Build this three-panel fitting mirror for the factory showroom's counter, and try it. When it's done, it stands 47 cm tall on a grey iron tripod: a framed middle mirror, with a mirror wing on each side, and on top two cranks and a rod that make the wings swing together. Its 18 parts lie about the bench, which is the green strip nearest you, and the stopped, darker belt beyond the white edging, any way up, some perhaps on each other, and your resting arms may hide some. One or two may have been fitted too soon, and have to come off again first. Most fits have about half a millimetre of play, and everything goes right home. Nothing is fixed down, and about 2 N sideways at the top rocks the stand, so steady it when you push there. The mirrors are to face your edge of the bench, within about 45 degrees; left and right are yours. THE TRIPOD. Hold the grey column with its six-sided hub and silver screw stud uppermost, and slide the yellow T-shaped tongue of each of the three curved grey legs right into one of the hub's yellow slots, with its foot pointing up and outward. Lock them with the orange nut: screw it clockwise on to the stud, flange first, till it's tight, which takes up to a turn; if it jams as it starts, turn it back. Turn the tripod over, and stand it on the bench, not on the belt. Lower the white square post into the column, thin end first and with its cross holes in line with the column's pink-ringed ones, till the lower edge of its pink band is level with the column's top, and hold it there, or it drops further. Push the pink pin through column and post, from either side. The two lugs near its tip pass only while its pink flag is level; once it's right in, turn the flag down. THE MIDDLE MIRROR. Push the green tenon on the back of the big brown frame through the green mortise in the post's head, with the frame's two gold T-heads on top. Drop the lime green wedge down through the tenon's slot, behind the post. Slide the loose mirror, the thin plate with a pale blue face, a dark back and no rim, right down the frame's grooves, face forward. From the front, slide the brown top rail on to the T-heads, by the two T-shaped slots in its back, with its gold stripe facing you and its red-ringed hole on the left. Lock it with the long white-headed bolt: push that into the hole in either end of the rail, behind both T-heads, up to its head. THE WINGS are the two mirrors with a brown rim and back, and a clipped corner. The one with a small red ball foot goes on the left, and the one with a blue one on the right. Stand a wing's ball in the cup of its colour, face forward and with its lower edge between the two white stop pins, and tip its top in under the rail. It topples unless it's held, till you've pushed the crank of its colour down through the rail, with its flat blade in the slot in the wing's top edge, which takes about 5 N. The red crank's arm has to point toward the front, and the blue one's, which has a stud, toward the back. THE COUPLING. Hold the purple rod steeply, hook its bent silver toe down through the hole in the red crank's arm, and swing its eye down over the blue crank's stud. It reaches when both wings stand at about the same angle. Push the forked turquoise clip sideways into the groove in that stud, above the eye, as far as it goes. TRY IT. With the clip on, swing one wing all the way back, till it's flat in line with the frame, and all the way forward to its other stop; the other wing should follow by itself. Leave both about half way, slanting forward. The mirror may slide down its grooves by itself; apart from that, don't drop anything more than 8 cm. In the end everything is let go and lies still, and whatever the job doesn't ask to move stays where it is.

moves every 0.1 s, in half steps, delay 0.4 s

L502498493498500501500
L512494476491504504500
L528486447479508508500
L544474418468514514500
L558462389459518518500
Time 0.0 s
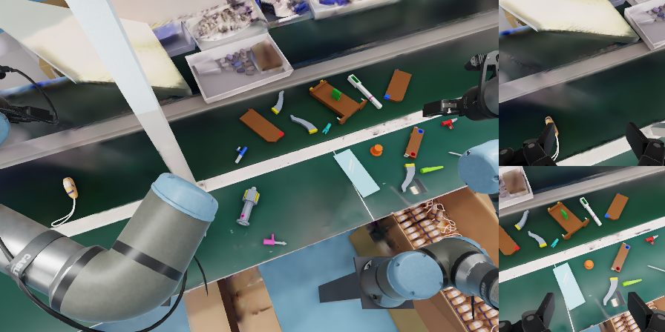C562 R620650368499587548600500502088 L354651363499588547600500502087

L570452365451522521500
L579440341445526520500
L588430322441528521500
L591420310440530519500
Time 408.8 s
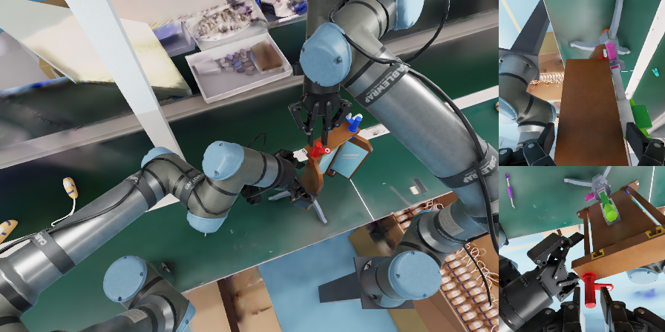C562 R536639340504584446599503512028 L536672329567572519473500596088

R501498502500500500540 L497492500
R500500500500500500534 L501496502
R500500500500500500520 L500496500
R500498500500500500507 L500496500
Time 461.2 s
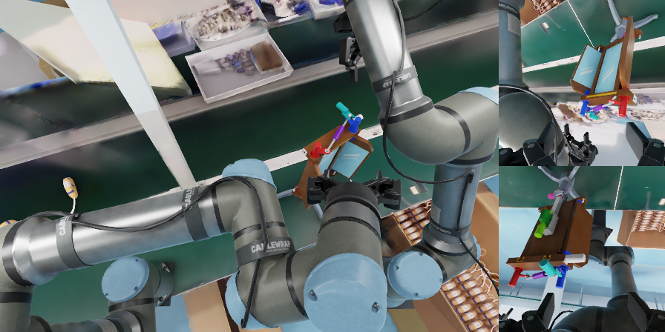C562 R571633377512566426595514528088 L547625313531561573406529516088

L501514502498496501500
L503556508493488508500
L502610513487476517500
L497658517484464526500
L487678517486458532500
L476676515489456533500
L471654511495460531500
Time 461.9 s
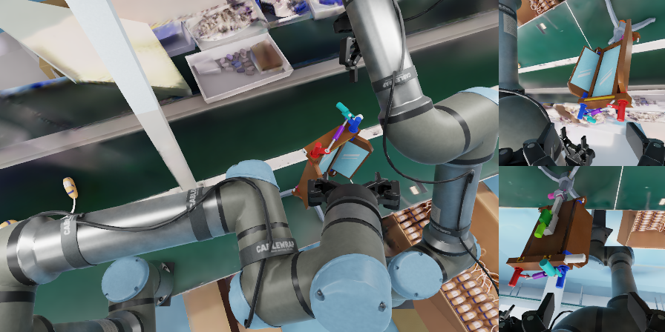C562 R571633377512566426595514528088 L548633313524565572404525509088

L470620510499466526500
L479576505503478518500
L490534503500490507500
L498510501
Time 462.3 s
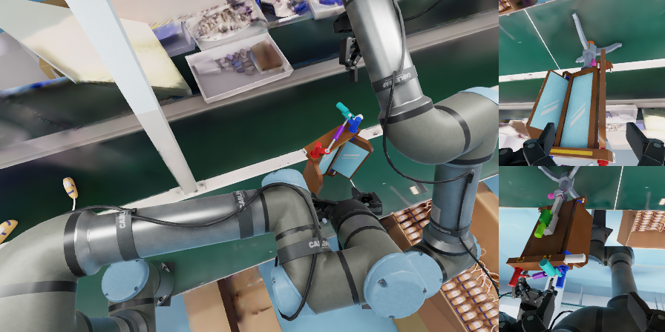C562 R571633377512566426595514528088 L544664316492572569402506482088

hold
hold
hold
L498506507500500500460
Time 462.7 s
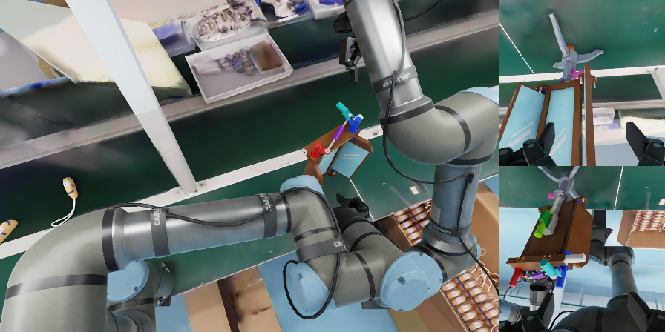C562 R571633377512566426595514528088 L541673317480570568404499473088

L497512512500502500460
L495516516502502499460
L493512515502502499460
L492510513502500499469
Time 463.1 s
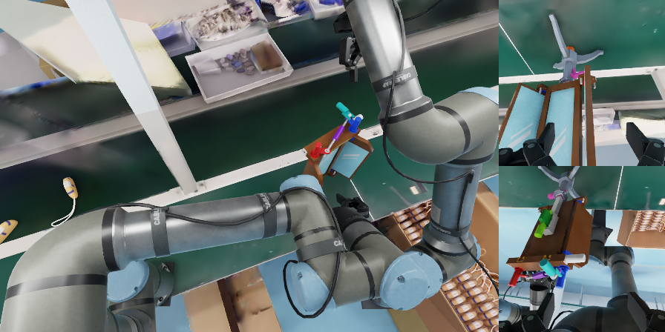C562 R571633377512566426595514528088 L541673317480570568404499473087

L496506508500500500480
L498506507500500500489
L498506507500500500495
L497508510
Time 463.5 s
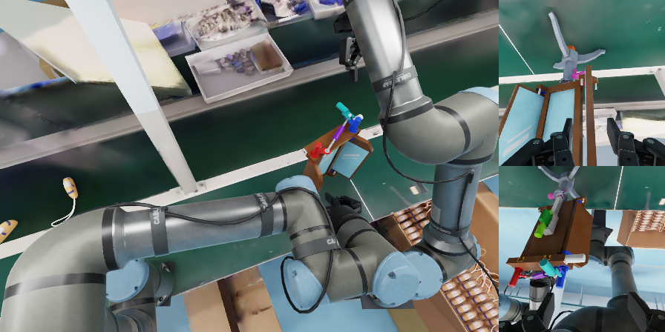C562 R571633377512566426595514528088 L540676320481570569403499474034

L497508510
L497506510
L498508507
L496506505
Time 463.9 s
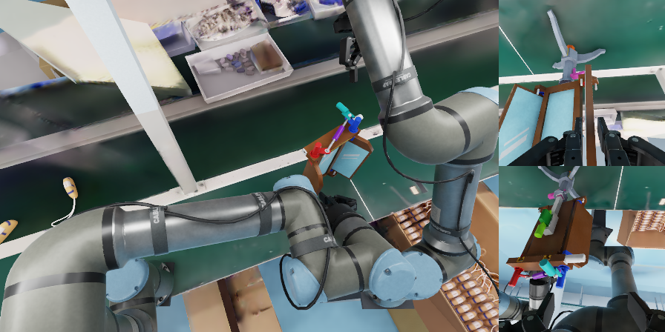C562 R571633377512566426595514528088 L540677321481570569404499474022

L498506504
L498506507
L499504506
L498504504
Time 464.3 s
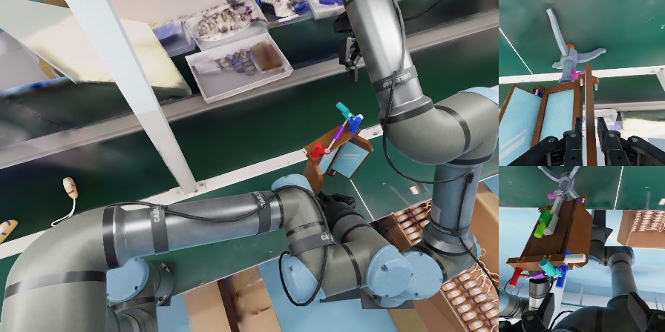C562 R571633377512566426595514528088 L539678322481570569404499474022

L498504504
L498506504
L498506504
L498504504
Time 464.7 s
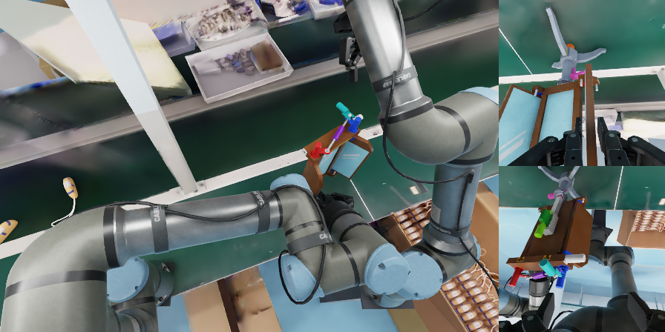C562 R571633377512566426595514528088 L539679323481570569404500474022

L498506504
L499504506
L498506504
L499506506
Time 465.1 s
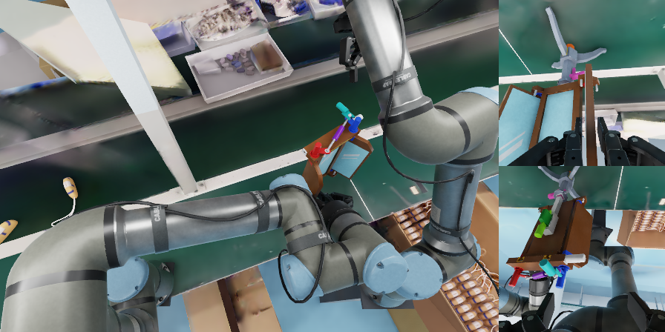C562 R571633377512566426595514528088 L539680323481570569404499474022

L500504503
L500502503
hold
hold
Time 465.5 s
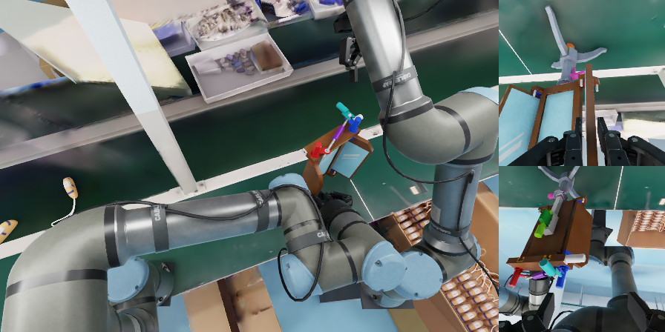C562 R571633377512566426595514528088 L539680324481570569404499474022

hold
L492500499500516500492
L485500496500532500492
L478498496500544500492
L480498497500544500500
L480498500500544500500
L480498500500544500500
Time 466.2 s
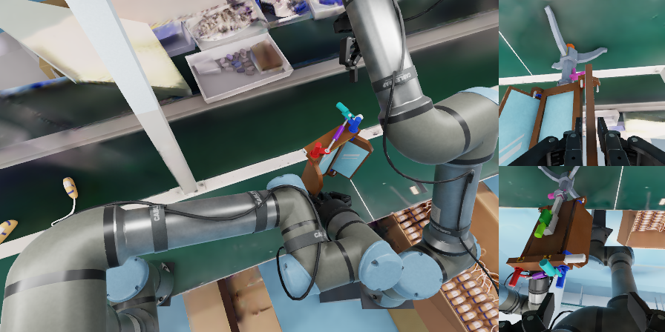C562 R571633377512566426595514528088 L538681324487570570402499482015

L478498504500544500500
L478498504500544503500
L479498505500544503500
L482496506500544500500
